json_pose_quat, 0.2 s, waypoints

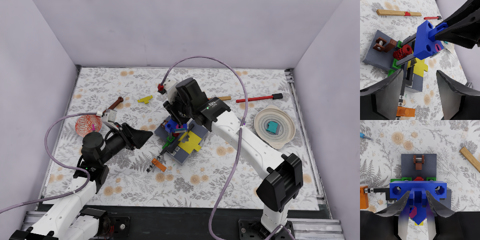R 380 42 198, 42 56 -72, 80 -60 0, 21. L 311 149 191, 75 -63 -18, -35 -62 71, 51. Camera -5 10 909, 46 2 -89, 2 -100 0
{"right": {"position": [0.380, 0.042, 0.198], "rotation": [0.168, -0.830, -0.412, -0.335], "gripper": 0.021}, "left": {"position": [0.311, 0.149, 0.191], "rotation": [0.437, 0.767, 0.039, 0.469], "gripper": 0.051}}

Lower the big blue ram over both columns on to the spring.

{"right": {"position": [0.380, 0.042, 0.194], "rotation": [0.169, -0.830, -0.409, -0.339], "gripper": 0.000}, "left": {"position": [0.310, 0.149, 0.192], "rotation": [0.434, 0.767, 0.042, 0.471]}}
